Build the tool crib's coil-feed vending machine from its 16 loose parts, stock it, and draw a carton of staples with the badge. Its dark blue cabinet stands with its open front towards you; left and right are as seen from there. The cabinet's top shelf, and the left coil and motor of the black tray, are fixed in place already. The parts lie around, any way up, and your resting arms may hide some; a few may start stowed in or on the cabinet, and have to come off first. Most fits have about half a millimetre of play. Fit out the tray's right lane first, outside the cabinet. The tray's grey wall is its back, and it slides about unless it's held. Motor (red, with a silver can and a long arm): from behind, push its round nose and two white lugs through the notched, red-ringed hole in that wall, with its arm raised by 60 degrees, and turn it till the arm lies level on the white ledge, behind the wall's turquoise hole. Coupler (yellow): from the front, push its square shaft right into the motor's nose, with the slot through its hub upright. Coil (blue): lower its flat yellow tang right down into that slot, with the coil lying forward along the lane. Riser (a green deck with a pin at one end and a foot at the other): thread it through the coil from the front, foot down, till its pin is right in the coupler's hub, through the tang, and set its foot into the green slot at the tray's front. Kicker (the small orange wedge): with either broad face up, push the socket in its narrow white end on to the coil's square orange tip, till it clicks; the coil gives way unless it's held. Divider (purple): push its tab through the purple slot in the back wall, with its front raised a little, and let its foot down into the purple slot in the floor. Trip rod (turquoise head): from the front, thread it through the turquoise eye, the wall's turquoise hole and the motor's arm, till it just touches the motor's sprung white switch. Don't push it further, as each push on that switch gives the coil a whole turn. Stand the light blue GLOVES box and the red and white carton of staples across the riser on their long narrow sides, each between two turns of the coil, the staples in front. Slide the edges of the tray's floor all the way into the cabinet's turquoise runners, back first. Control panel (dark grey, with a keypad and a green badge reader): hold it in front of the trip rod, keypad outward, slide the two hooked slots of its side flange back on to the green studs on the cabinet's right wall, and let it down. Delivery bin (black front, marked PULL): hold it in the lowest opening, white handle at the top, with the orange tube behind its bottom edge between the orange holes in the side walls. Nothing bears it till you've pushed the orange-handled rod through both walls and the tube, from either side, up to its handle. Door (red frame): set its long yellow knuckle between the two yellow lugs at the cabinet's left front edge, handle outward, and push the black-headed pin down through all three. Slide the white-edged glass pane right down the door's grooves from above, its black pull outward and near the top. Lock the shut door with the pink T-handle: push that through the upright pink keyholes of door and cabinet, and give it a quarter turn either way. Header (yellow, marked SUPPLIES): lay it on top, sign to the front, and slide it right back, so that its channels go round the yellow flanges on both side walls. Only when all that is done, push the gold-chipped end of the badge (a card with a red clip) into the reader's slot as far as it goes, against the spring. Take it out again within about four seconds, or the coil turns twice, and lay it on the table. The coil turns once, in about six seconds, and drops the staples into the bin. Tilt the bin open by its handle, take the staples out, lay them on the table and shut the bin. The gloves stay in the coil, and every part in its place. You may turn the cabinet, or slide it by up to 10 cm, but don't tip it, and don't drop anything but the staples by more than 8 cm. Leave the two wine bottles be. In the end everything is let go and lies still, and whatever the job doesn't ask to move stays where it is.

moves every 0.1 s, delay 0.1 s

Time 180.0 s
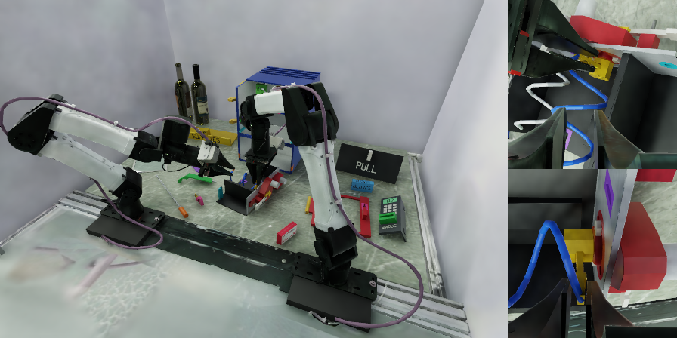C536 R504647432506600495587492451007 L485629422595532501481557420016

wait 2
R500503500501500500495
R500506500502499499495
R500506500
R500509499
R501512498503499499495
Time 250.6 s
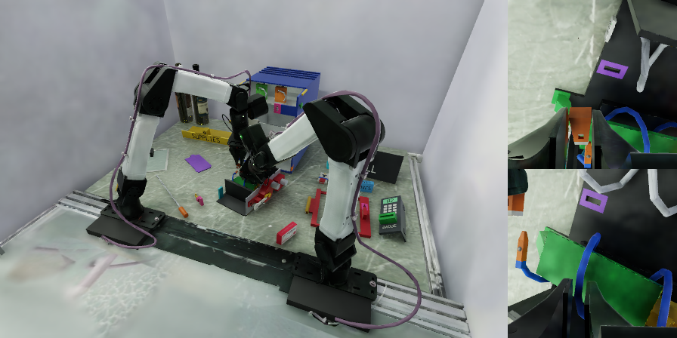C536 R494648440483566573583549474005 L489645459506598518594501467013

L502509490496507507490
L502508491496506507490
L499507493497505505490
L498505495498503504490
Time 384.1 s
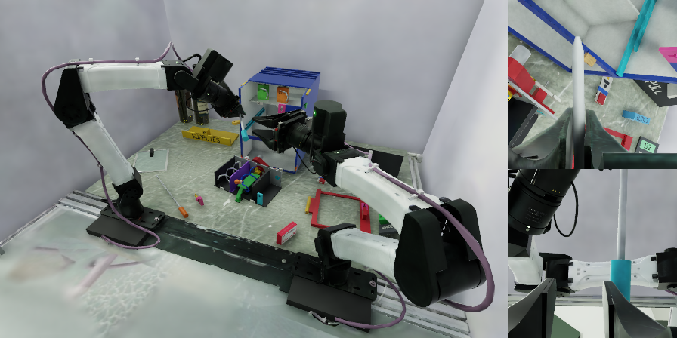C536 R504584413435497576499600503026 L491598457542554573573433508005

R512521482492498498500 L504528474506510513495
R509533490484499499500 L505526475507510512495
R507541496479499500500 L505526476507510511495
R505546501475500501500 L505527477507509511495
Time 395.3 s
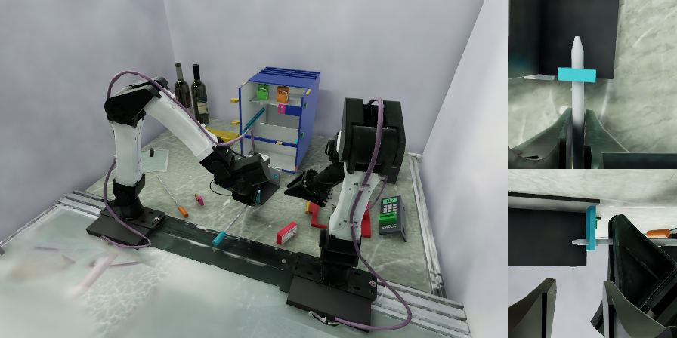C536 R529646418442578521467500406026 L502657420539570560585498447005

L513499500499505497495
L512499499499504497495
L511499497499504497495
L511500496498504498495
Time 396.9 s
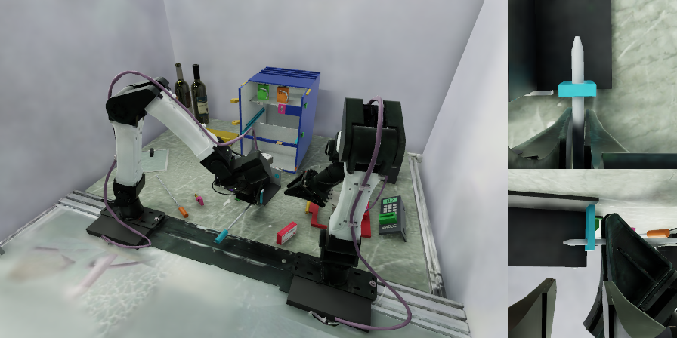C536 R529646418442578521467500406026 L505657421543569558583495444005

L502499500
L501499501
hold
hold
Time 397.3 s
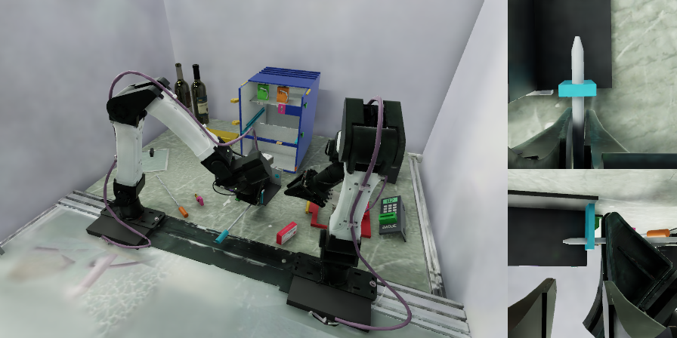C536 R529646418442578521467500406026 L505657421543569558583495444005

hold
L500499500500500500514
L500499500500500500512
L500499500500500500511
L497501501
L494504501
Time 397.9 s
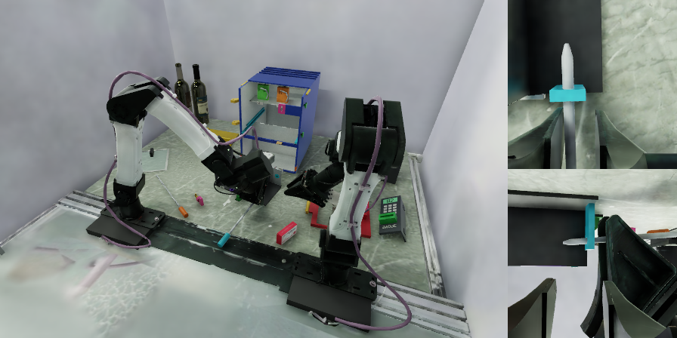C536 R529646418442578521467500406026 L507656420545568558583493444017

L494504501
L494504500
L494503500
L494504500
L494504500
L494503500
L494503500
L495503501
L496502500
hold
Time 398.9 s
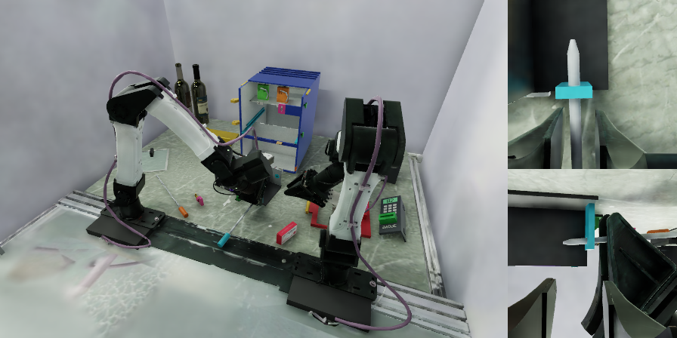C536 R529646418442578521467500406026 L506657420544569558583494444017

hold
hold
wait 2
R498490511500500499490 L498493496
R497481523500501497490 L494487492
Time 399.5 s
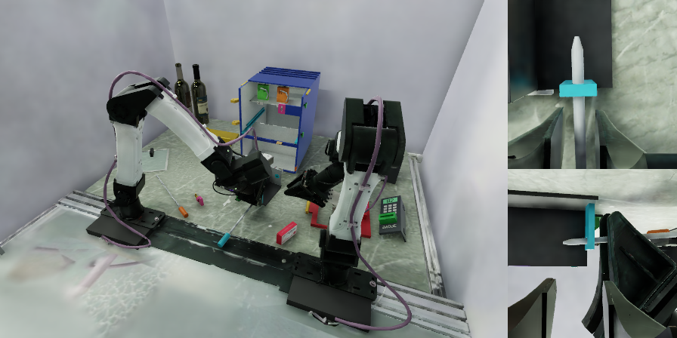C536 R529646418442578521467500406025 L505657421543569558583495444017

R495472534501501496493 L492481489
R493473545502502495500 L491477484499500499500
R493480547501503495500 L489477483498499500500
R493489546499504494500 L488479483
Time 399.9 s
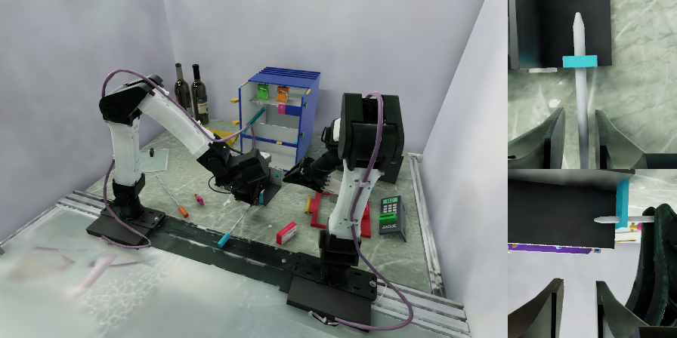C536 R527640427445580523467504406017 L502654417543571556582496443017

R494496543500504494500 L485483476494497504500
R494500541501504495500 L483484468491497507500
R495502537502503495500 L482485465488497508500
R496505535503503496500 L477488461486497510500
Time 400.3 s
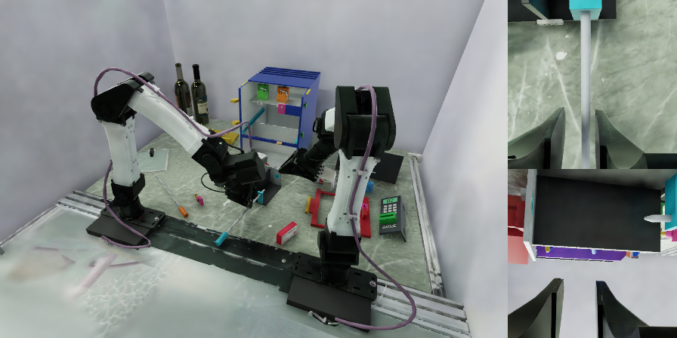C536 R525641438449583521465503406017 L497650410538575553582498443017

R496506533504502496500 L473491460485497512500
R496505530505502497500 L474491461485497512500
R497502525505502498500 L481492470488497508500
R497496520506501498500 L484493475489497507511
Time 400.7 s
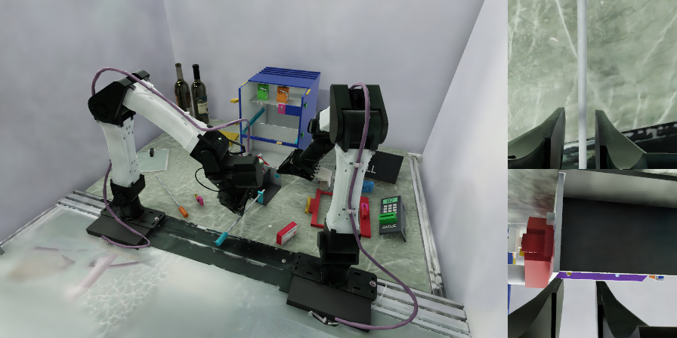C536 R525646444452585521464502407017 L491649399529585544583500444017

R498491516506501499500 L486494478490497507511
R498491514505501499500 L489492478491498505508
R497491513505500499500 L492491478492499504500
R497491512505500500500 L493493481493499504500
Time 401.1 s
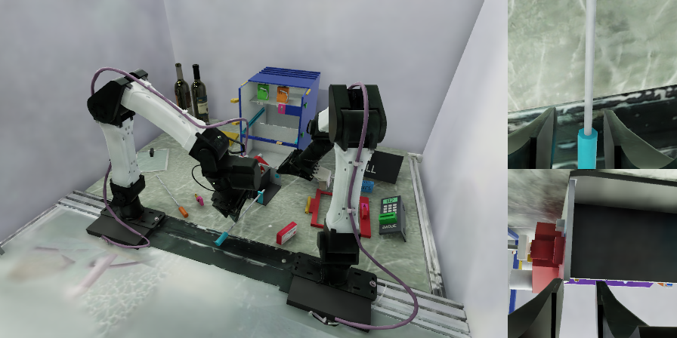C536 R525647446453586522463504407017 L486648394522590538584502446028

R497492511504500500500 L495493484494499503500
R499495507 L497493485494498502500
R500498503 L496494486494499503500
L497493485495499503500
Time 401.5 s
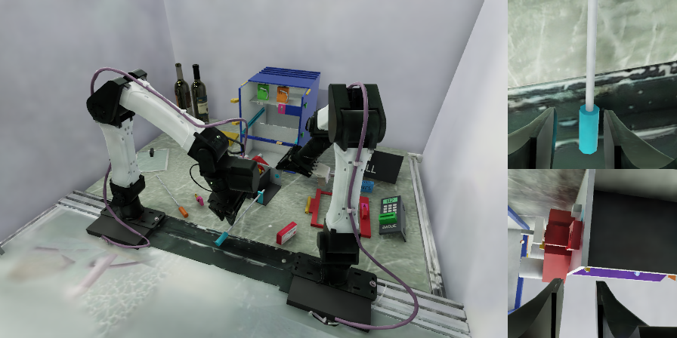C536 R524644449454585525463508407017 L484648391519592534584502446028

L498493487495499502500
L500494489496499501500
L500496492497499501500
L502496494
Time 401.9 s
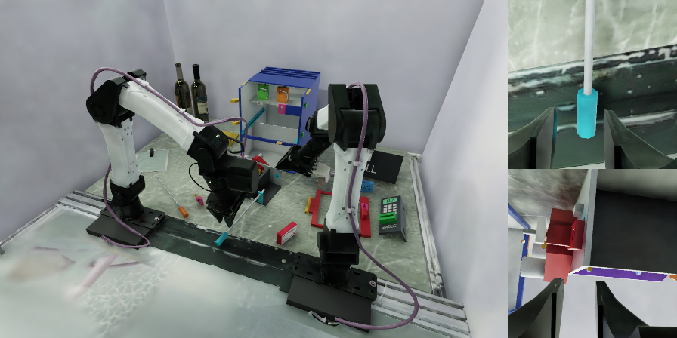C536 R524644449454585525463508407017 L483647389517593531584502447028

L502496494
L503496495
L503495495
L503496495
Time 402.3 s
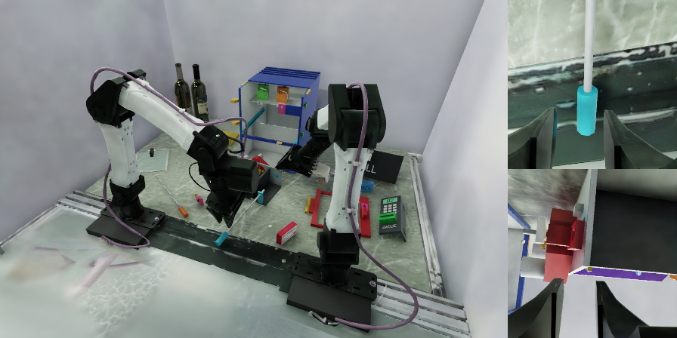C536 R524644449454585525463508407017 L483647388517594530585502447028

L501498497
hold
L499502500
L499502501
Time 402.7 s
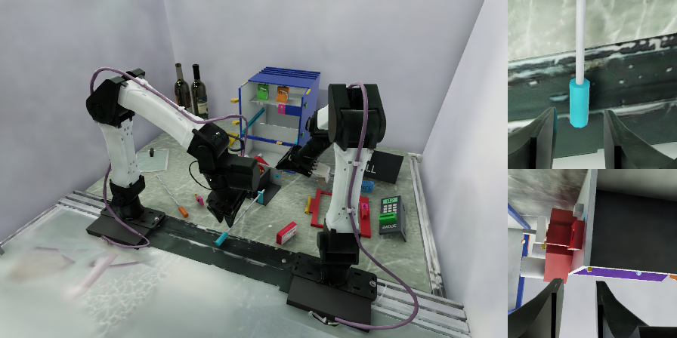C536 R524644449454585525463508407017 L483646387518594529585500447028

L500502500
L500502500
hold
hold
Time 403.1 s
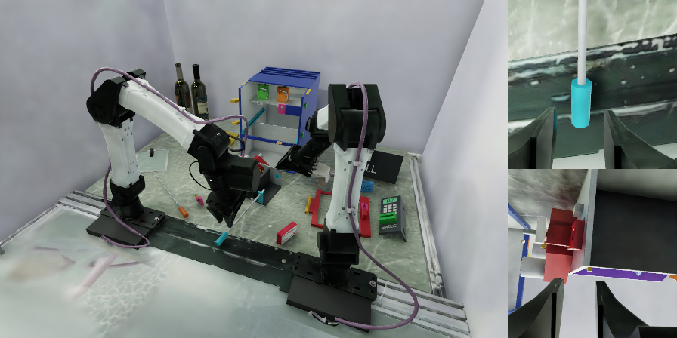C536 R524644449454585525463508407017 L483646387517594529585501447028

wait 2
R498503499
R496506499
R496505499
R495508499
R496510498500500501500
R497510498
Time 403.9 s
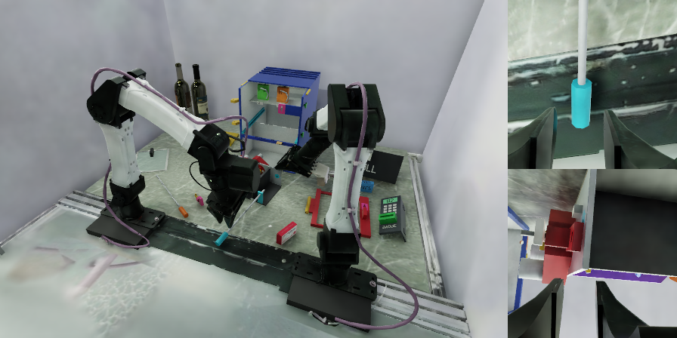C536 R523645449453585525463508407017 L483646387517594529585501447028

R497512497
R497512498
R497510498
R497508498
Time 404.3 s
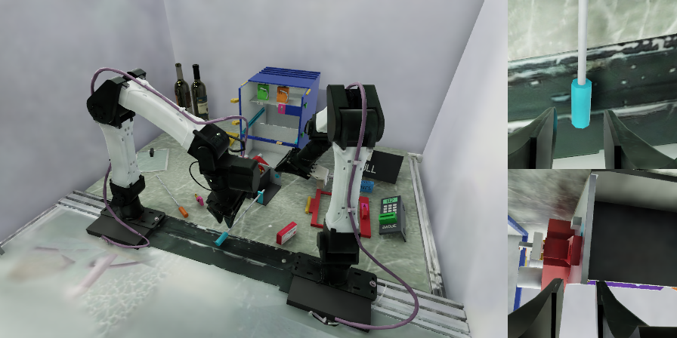C536 R523647449453585525463508407017 L483646387517594529585501447028

R497505498
R497504497
R497504497
R497504497
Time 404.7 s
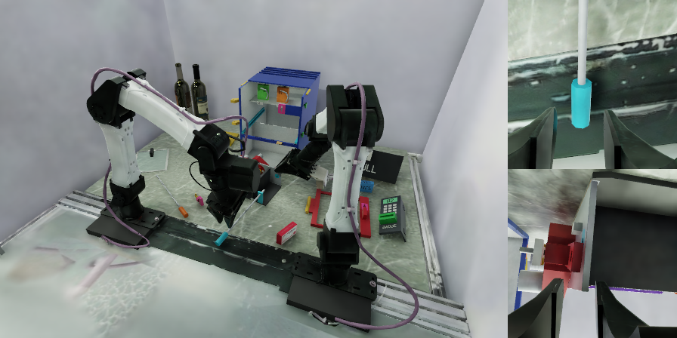C536 R523648449453585526463508407017 L483646387517594529585501447028

R497503497
R498501499
hold
hold
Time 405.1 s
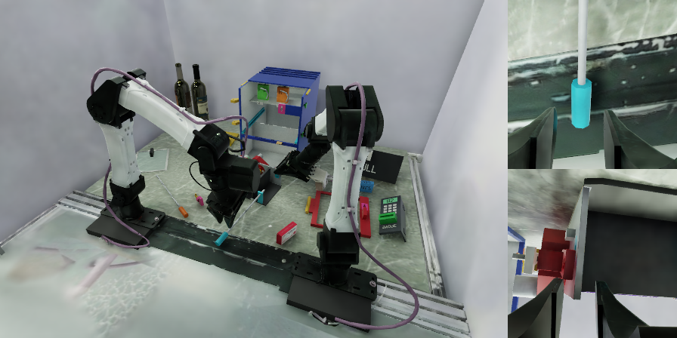C536 R523649448453585525463507407017 L483646387517594529585501447028

hold
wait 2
R500500499500500500492
R500500499500500500492
R500500499500500500495
